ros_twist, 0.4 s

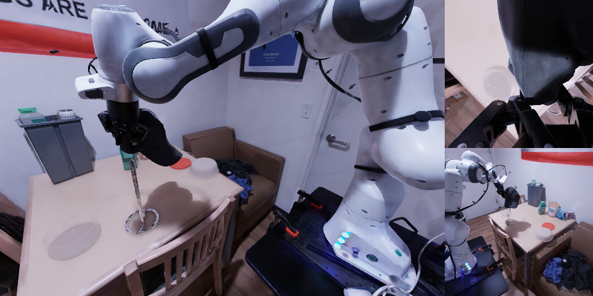R 559 496 399, 36 3 -93, -68 -67 -29, 41. Camera 7 574 620, 68 -60 -42, -64 -77 6

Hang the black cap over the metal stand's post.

twist: {linear: {x: 0.009, y: 0.106, z: 0.000}, angular: {x: 0.04, y: -0.04, z: -0.05}}
gripper: {position: 0.003}
